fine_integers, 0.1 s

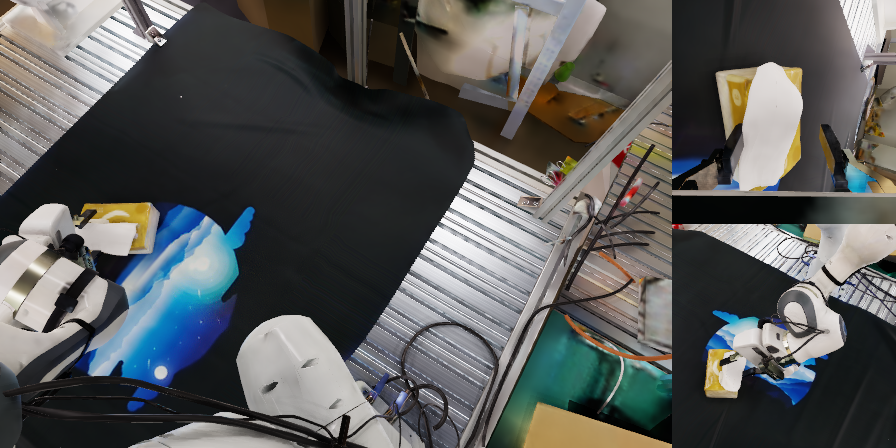R 38 559 78, 66 43 -61, 53 31 79, 68. Camera 12 -28 859, 33 25 -91, 55 -83 -3
3777,55894,7801,12226,21844,10820,6819

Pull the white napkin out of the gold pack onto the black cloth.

3721,55789,8560,11986,21922,10699,2637
